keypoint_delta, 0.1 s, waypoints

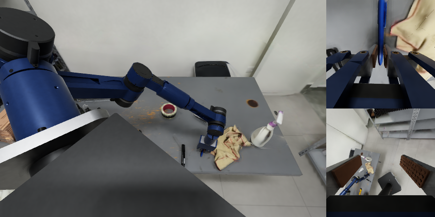R 573 103 -162, 37 81 46, 25 39 -89, 75. L 219 854 369, 6 98 18, 95 0 -33, 12. Base. Head 40 51. Camera 871, -1 78 62, 100 1 0

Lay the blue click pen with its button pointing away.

R500500500500499500500500500 L499500500489500505511500497 B500500500 E498500
